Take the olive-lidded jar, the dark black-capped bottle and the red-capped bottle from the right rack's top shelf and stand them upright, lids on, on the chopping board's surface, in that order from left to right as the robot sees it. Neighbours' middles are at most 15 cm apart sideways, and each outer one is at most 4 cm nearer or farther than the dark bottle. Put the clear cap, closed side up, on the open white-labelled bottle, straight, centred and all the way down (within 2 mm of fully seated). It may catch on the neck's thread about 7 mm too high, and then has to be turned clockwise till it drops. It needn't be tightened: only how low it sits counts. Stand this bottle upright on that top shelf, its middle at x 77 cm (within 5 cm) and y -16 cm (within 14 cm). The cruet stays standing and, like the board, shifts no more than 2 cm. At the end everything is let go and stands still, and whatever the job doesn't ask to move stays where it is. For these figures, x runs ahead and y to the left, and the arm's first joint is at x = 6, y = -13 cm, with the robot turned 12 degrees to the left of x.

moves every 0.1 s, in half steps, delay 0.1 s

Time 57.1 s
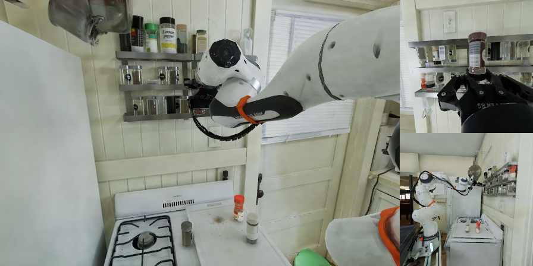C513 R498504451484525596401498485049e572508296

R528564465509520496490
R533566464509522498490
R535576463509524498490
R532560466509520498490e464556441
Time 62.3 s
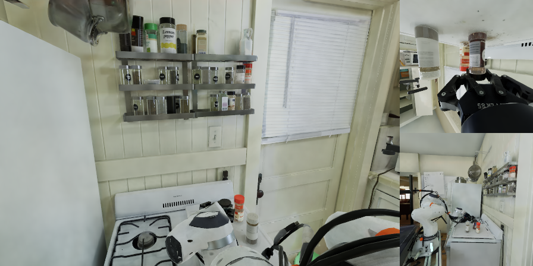C513 R526617428549521584414501550049e539558274

R497502505
R497502505
R497502503
hold
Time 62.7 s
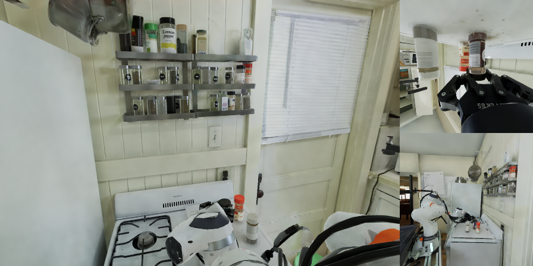C513 R525617429549520585413500550049e539559274

hold
hold
hold
hold
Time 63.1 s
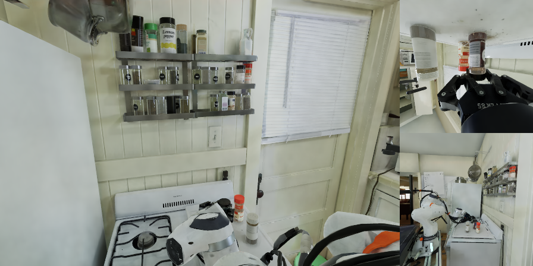C513 R525617429548520585413500549049e539560274

hold
R500502498498500502521
R500502498498500502521
R500502498498500502521
R502498498498502502514
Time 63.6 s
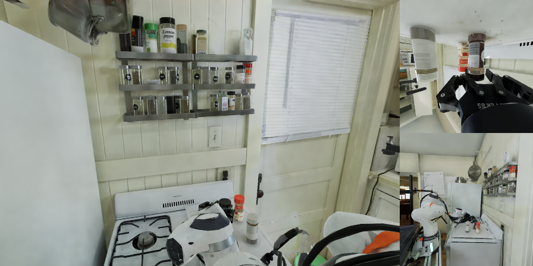C513 R525618429548521586413500549065e539560274

R504494499500502500505
R504494499
R504494499
R502494498
R502494498
R502494498
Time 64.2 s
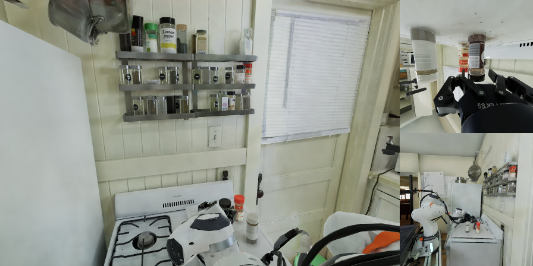C513 R525618429548521585413499549070e539560274

R502496498
hold
R493480484
R488460473
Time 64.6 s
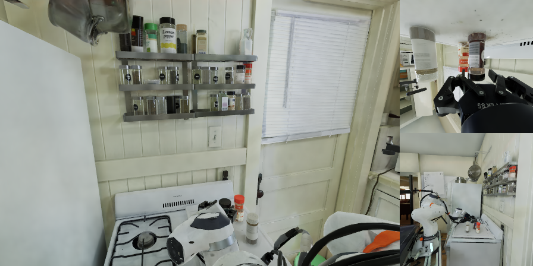C513 R525617429548521585413499549070e540559273

R477440450496504501500
R469428429493506505500
R469448413485514513500
R473474404479522522500
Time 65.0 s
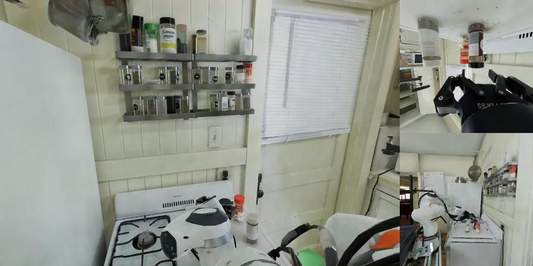C513 R522607422551522583415496553070e545554271

R499510407476532523500
R522530413475538521500
R522530441480530514500
R534532459488526506500
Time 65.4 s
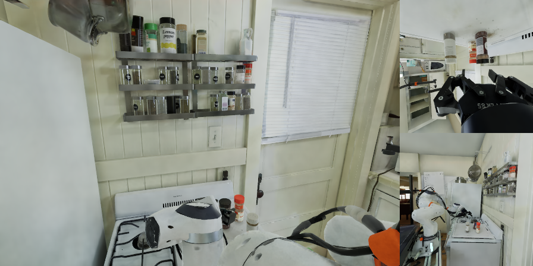C513 R525609409561536571426494567070e551545270

R542530469494522501500
R547532474497522497500
R544532479499518496500
R535528483498516498500
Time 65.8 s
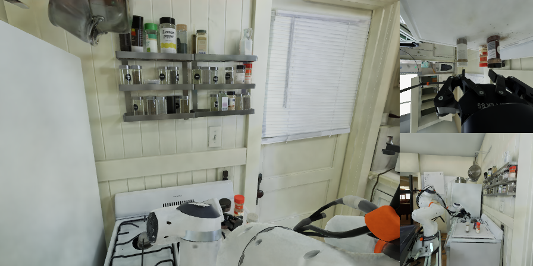C513 R532612405569537562434497575070e551542271

R527524488500512498500
R521520488500510498500e490516500
R519520490500510498500
R516518491500508498500
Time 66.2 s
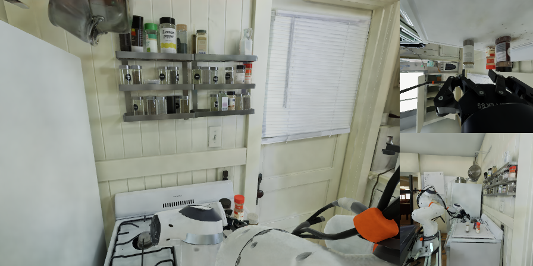C513 R536615403572537558438499578070e550543272

R514516493502508498500
R513514495502508498500
R515514495502508498500
R509512496502506498500
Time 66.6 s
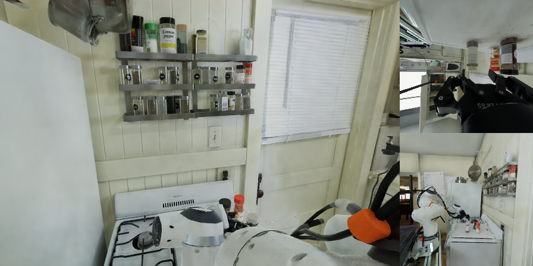C513 R539616402575537555440501580070e549543272

R504508499
R500508500
R498506500
R498506500
R498506500
R498504500
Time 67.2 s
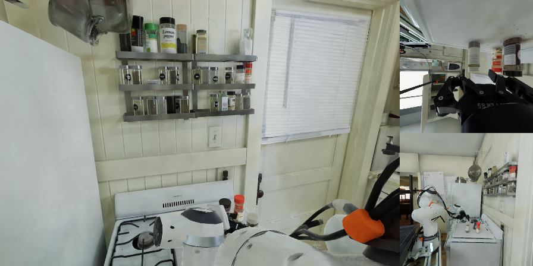C513 R540617401576537554441501581070e549543273

hold
R497498503
R495496503
R495496503
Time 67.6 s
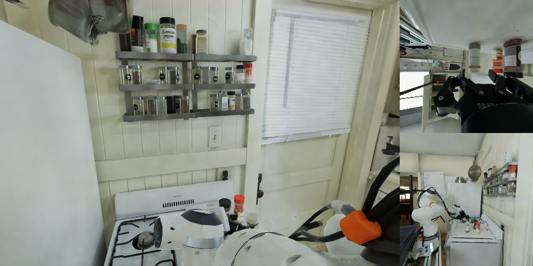C513 R540618401576537554442500581070e548544272

R497496503
hold
hold
hold
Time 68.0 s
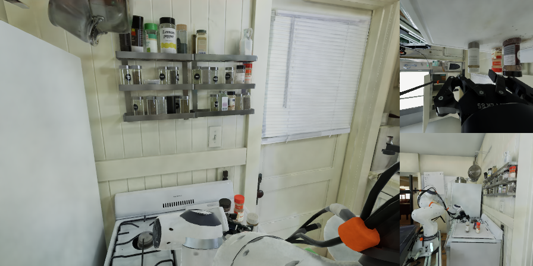C513 R539617402576536555442499581070e548545272

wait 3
R516512510
R532526520
R548536531
R558544542
